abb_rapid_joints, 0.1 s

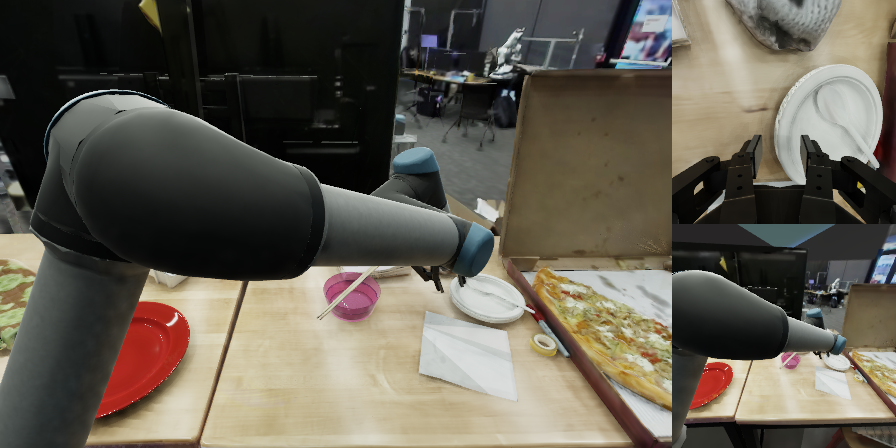R joints -208 -59 84 -132 -105 -50, 686 -278 54, 13 -36 -92, 32 -87 38, 35. Camera 29 -256 525, 82 30 -48, 35 -94 2
MoveAbsJ [-207.6,-59.4,84.2,-131.8,-104.7,-49.9], vmax, fine, tool0;
g_MoveTo 34.9;

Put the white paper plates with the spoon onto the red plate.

MoveAbsJ [-207.9,-58.4,84.6,-133.2,-104.5,-50.2], vmax, fine, tool0;
g_MoveTo 34.7;
